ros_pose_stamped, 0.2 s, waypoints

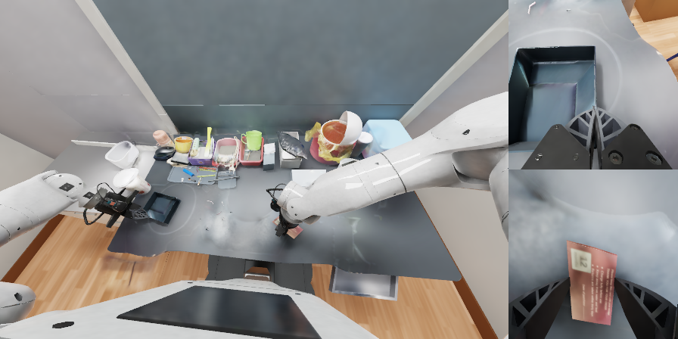R 218 -113 13, -1 1 -100, 82 -57 -1, 54. L 210 487 32, -11 -48 -87, -98 22 0, 2. Camera 91 -18 630, 53 8 -84, 7 -100 -5
right_pose: {position: {x: 0.2181, y: -0.1130, z: 0.0126}, orientation: {x: -0.887, y: -0.462, z: 0.003, w: 0.006}}
right_gripper: {position: 0.0544}
left_pose: {position: {x: 0.2100, y: 0.4865, z: 0.0316}, orientation: {x: 0.603, y: -0.756, z: 0.162, w: 0.199}}
left_gripper: {position: 0.0023}

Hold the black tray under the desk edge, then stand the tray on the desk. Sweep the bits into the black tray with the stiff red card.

right_pose: {position: {x: 0.2181, y: -0.1130, z: 0.0126}, orientation: {x: -0.887, y: -0.462, z: 0.004, w: 0.007}}
right_gripper: {position: 0.0513}
left_pose: {position: {x: 0.2100, y: 0.4866, z: 0.0316}, orientation: {x: 0.602, y: -0.756, z: 0.162, w: 0.199}}
left_gripper: {position: 0.0000}
